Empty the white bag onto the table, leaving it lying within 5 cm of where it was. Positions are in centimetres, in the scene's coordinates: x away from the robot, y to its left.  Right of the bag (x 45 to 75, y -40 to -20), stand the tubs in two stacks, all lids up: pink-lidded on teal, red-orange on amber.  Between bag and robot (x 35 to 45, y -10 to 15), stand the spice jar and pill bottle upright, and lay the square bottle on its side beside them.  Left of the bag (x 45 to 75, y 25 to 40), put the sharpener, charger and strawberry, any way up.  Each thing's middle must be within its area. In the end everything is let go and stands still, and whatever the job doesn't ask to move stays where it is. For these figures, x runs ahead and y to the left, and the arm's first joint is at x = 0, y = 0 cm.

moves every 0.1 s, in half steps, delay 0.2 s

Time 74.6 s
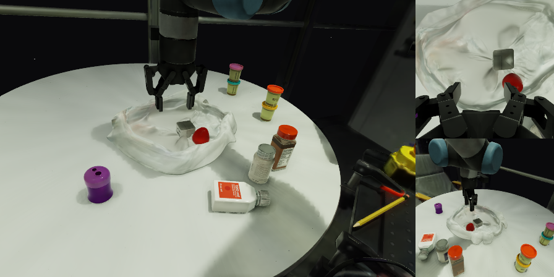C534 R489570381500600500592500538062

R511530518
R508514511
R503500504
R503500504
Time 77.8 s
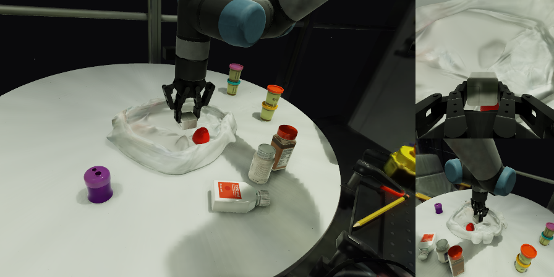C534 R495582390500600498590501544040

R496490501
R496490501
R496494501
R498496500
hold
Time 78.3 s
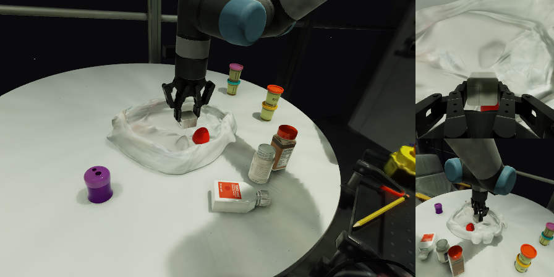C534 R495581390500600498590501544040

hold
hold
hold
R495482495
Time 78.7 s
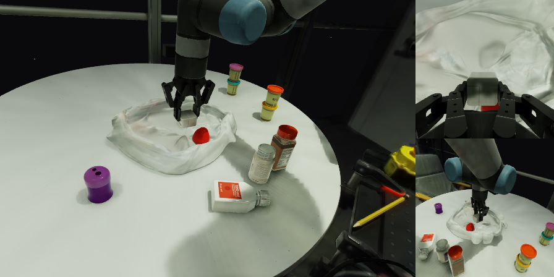C534 R494581391500600498590501544040

R489462492
R458440466
R430434442
R397444415502500500490
R383458405
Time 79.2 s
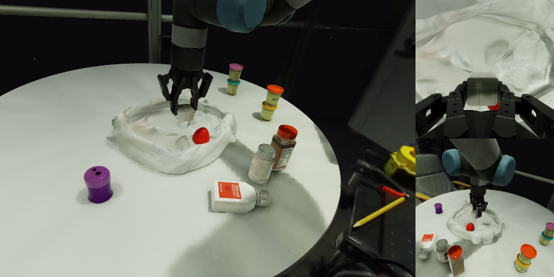C534 R492576389500600498590501544040

R374476397504500499490
R376488396
R376504396
R376514396502500500490
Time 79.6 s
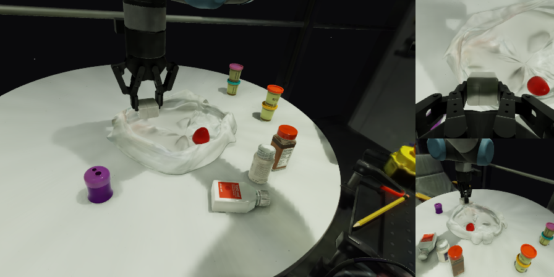C534 R470566370499600500590501544040

R381542400
R385562403
R416592429
R443608450
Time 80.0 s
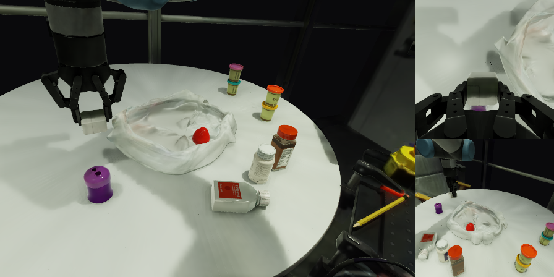C534 R447568352499600501590500544040

R478600479
R490576489
R500548500
R502540500
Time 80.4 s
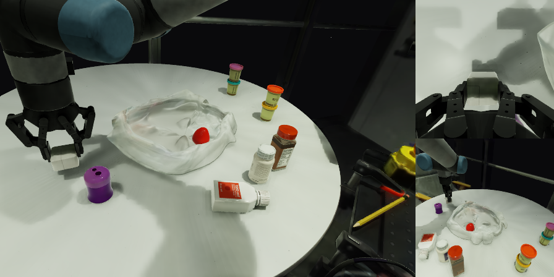C534 R437583344499600501590500544040

R504528499
R504520499
R504514499
R504514499
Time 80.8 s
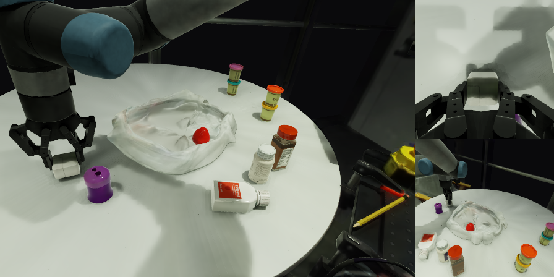C534 R437588344499600501590500544040

R504514499500500498522
R502510500500500500522
R502504500500500500522
R502502500500500500515
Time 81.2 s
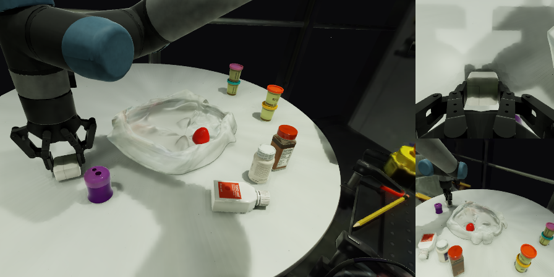C534 R437589344499600501590500544043

hold
hold
hold
R500482500
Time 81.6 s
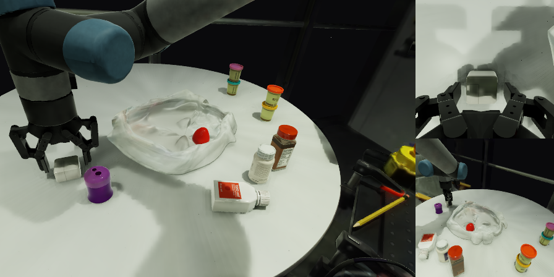C534 R437589343500600501590500544062

R500464500
R518432511500496500500
R534410521500492502500
R572406543500484502500
R596416555500478500500
R620436568500472500500
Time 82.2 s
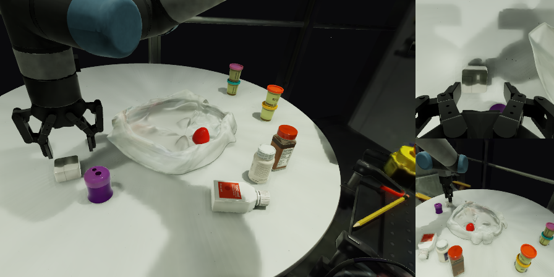C534 R442579345500600501588500547062

R623448569500472500500
R627464571500470502500
R627468573500470500500
R629474572500470502500
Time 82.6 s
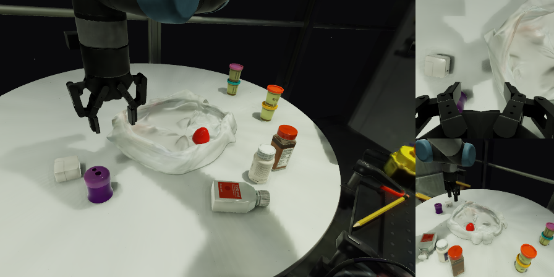C534 R462570356500600501579499561062

R629478572500472500500
R629486572500474502500
R629490572500474502500
R609514561500482502500
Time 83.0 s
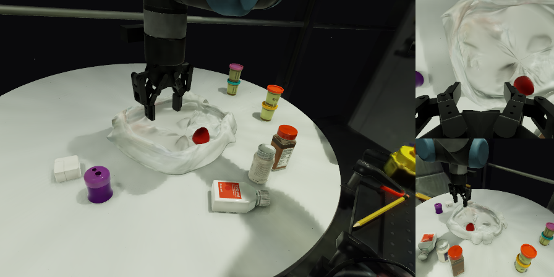C534 R486567369501600500567500574062

R587534549500490502500
R545548527
R520548513
R500530502
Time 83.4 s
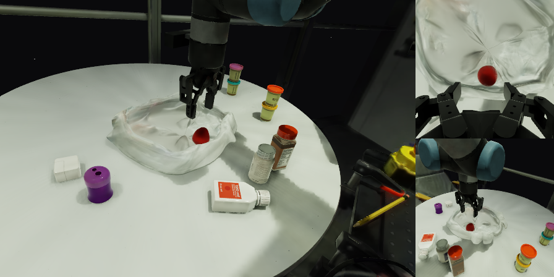C534 R504570379500600500559500581062

R500514500
hold
hold
R500514500
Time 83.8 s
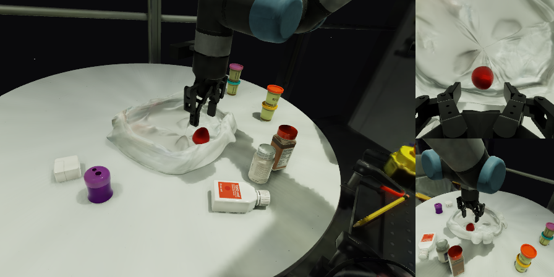C534 R505575380499600500559500581062

R500528500
R500550500
R500562500
R500556500
R500540500
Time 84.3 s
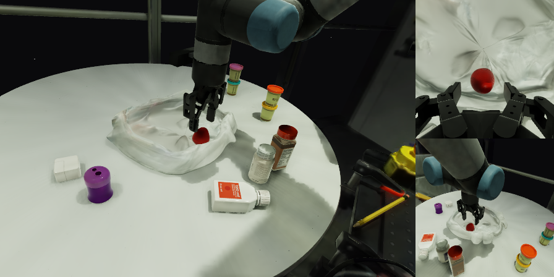C534 R505581380499600500559500581062

R500524500
R502520498
R502512498
R500506500
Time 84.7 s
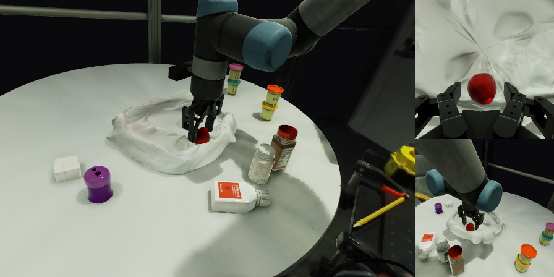C534 R505588380499600500559500581062

R500502500500500498490
R500502500500500498490
R500500500500500500460
R498498500500500500460
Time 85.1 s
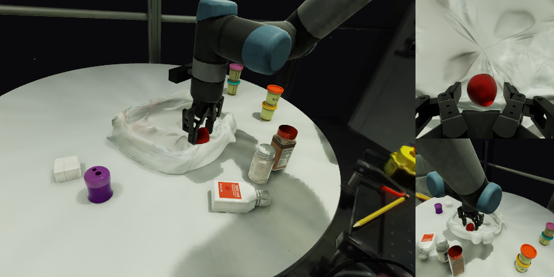C534 R505589380500600500559500581056

R498494500500500500460
R500492502500500500460
R498484502500500500460
R496474503500500500460
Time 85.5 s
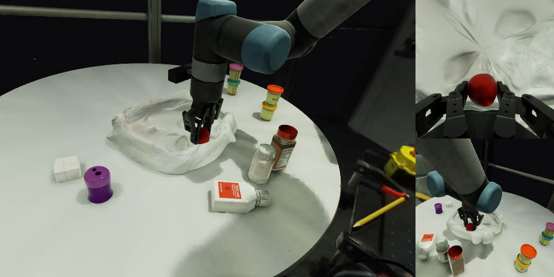C534 R505589379500600500559500581040

R493456505
R493444507
R493456505
R496476503
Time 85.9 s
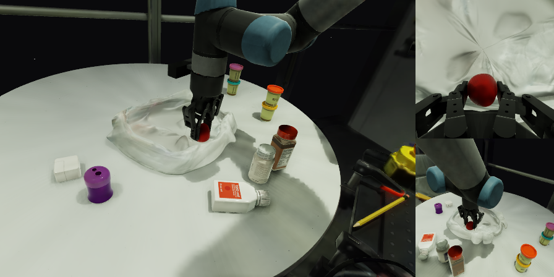C534 R505585380501600499559500581040

R496492503
R496492503
R496492503
R498494500
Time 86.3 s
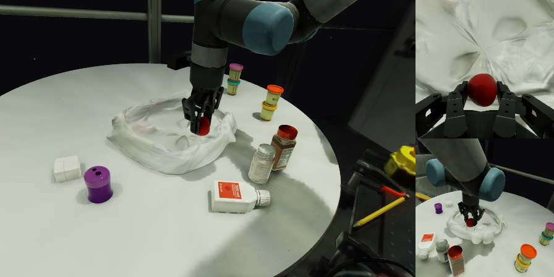C534 R504581380501600499559500581040

hold
hold
hold
hold
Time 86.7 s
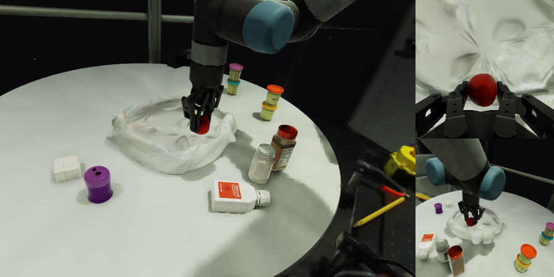C534 R504580380500600500559500581040

R499480496
R497462494
R482438466
R468432438
R449452397
R438478376
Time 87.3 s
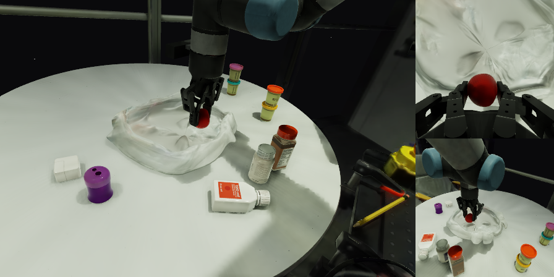C534 R502573377500600500559500581040

R431512363
R433524363
R436540365
R436544365
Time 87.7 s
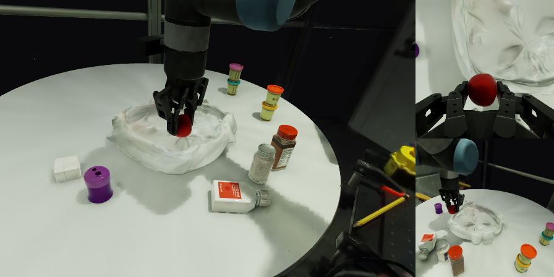C534 R491569355500600500559500581040

R434550367
R434552367
R443552384
R451550398
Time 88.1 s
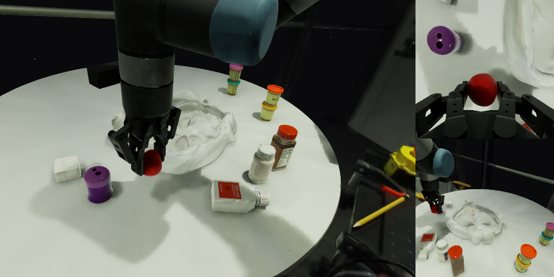C534 R479576331500600500559500581040

R472546440
R487544468
R499538492
R501534496
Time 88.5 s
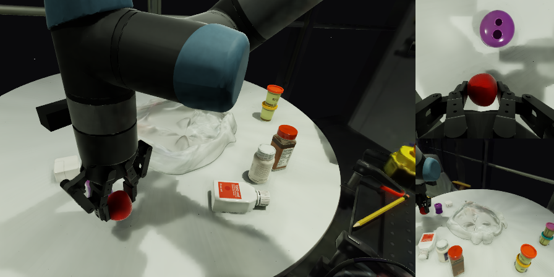C534 R471583315500600500559500581040

R502524498
R504516499
R504510499
R504510499
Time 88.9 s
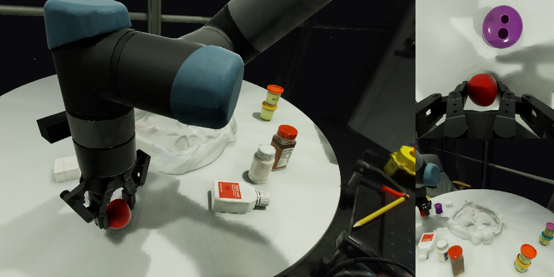C534 R471587315499600500559500581040

R504510499500500500523
R504510499500500500523
R504506499500500500523
R502504500500500498516
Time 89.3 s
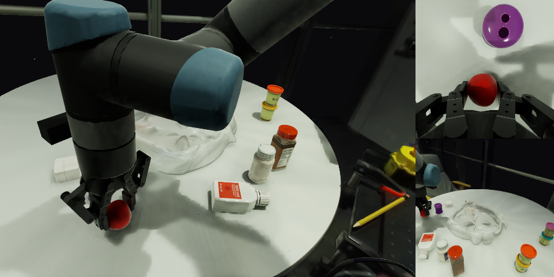C534 R471588315500600500559500581040

hold
hold
hold
hold
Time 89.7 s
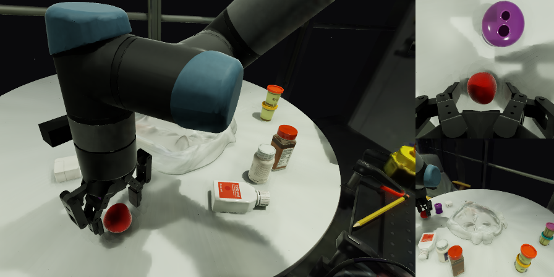C534 R471588315500600500559500581063

R500482500
R500466500
R500430500
R498406500
R496386501500500502522
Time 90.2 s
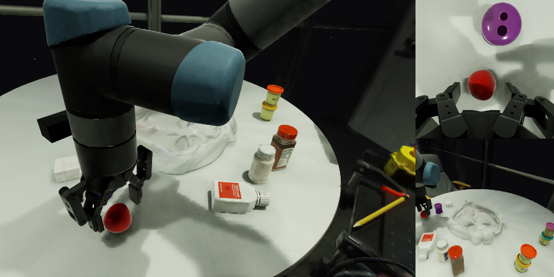C534 R472585314501600500559500581063

R496384503500500502522
R496406501500500502520
R496426503500500502507
R496462501
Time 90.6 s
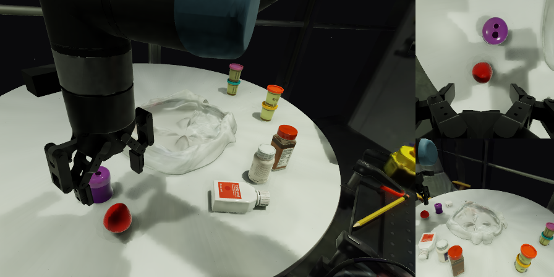C534 R472568314501600500559500581082

R498476502
R498490500
R498492500
R498494500
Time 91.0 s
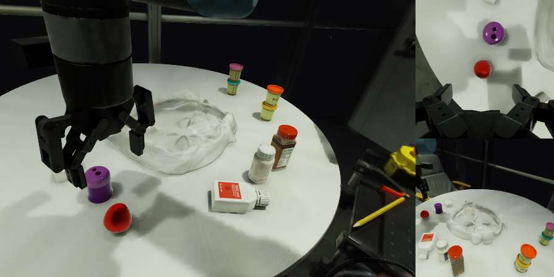C534 R472562314500600500559500581085

R498494500
R498494500
R498496500
hold
hold
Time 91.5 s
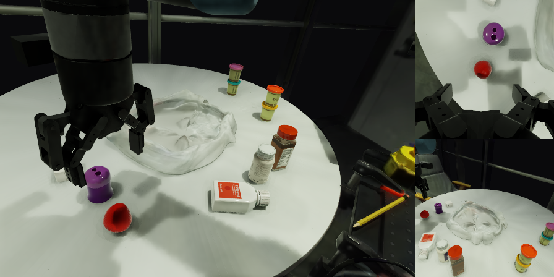C534 R471561315500600500559500581085

hold
hold
hold
hold
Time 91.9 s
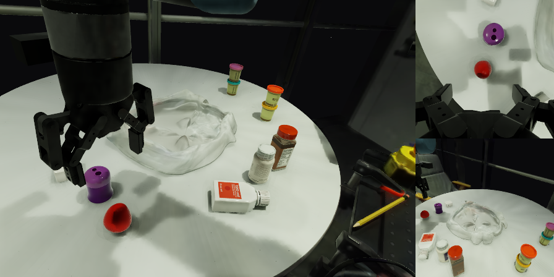C534 R471561315500600500559500581085

hold
hold
hold
hold
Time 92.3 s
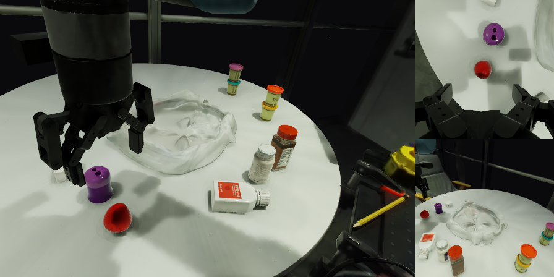C534 R471561315500600500559500581085

hold
hold
hold
hold
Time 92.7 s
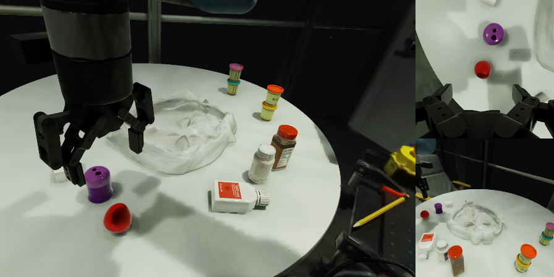C534 R471561315500600500559500581085

done
